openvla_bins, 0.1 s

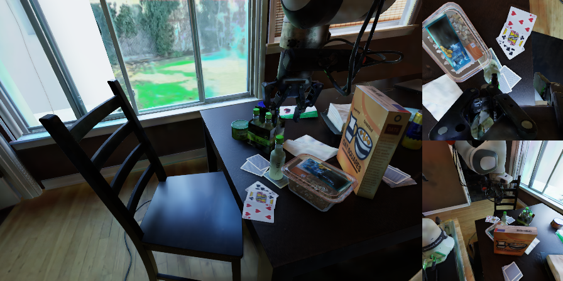R 191 -57 529, 1 83 56, -100 5 -5, 53. Camera 514, -8 -84 -53

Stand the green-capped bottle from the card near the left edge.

131 129 136 128 134 130 158
